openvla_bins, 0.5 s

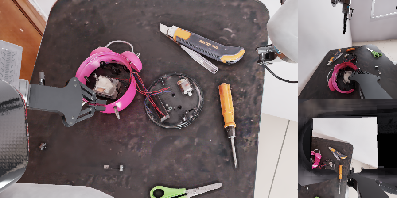R 214 -67 749, 17 5 98, 98 -13 -17, 37. L -91 12 888, 90 13 41, -6 98 -18, 4. Camera 847, -20 -38 -90

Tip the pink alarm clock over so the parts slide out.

128 128 128 128 128 128 146 128 128 128 128 128 128 95
